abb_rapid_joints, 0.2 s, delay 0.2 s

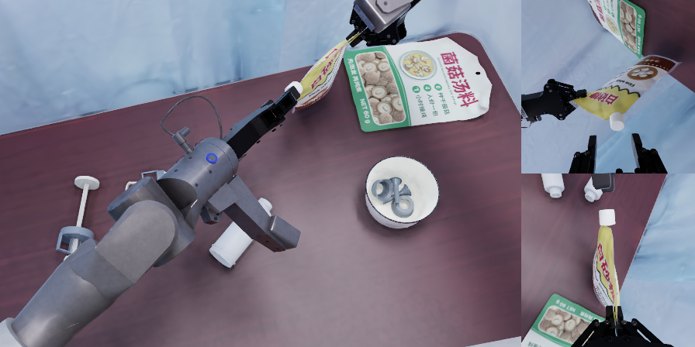R joints 109 34 -128 -58 44 -23 61, 572 -184 216, 14 47 -87, 85 40 35, 1. L joints -42 39 59 -108 67 -8 -25, 493 -47 217, 61 -72 -32, 24 56 -79, 42. Camera 105 85 846, 42 -11 -90, -26 -97 0
T_ROB_R: MoveAbsJ [108.9,34.3,-128.4,-57.6,44.0,-23.3,60.7], vmax, fine, tool0;
T_ROB_R: g_MoveTo 1.2;
T_ROB_L: MoveAbsJ [-41.8,39.1,59.3,-108.0,67.1,-8.1,-24.8], vmax, fine, tool0;
T_ROB_L: g_MoveTo 42.2;

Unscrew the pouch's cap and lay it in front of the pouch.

T_ROB_R: MoveAbsJ [112.0,34.1,-129.7,-60.1,39.5,-24.2,60.4], vmax, fine, tool0;
T_ROB_R: g_MoveTo 0.0;
T_ROB_L: MoveAbsJ [-44.1,38.7,60.9,-107.3,70.8,-10.7,-24.2], vmax, fine, tool0;
T_ROB_L: g_MoveTo 41.7;
